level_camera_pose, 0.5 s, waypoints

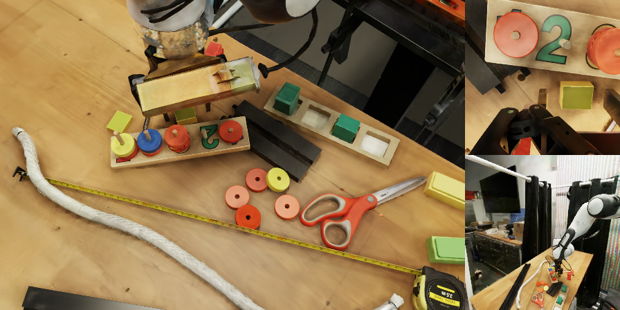R -73 528 353, 0 100 0, -96 0 -29, 58. Camera 555, 0 89 46, 100 0 0
R482632338500600500404500471058

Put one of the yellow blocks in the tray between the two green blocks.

R481633339500600500404500471058
